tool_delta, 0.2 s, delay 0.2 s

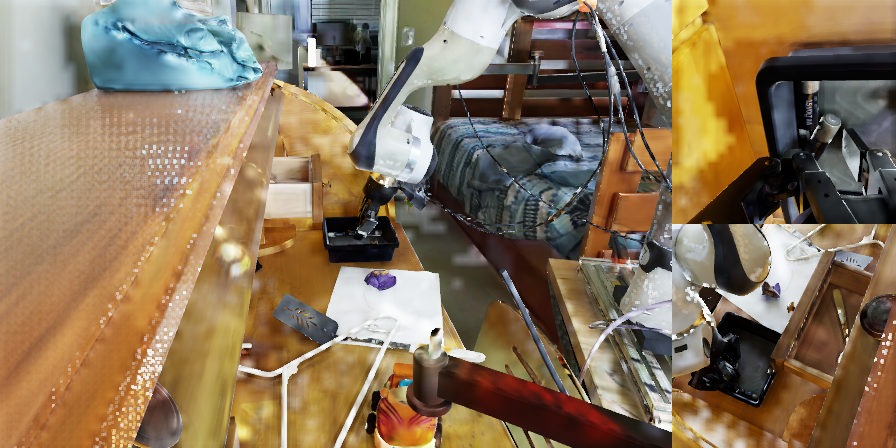R 57 488 1111, -35 92 20, -3 20 -98, 24. Camera 512, 0 39 92, 100 0 0

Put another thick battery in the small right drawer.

R502514501494503508476
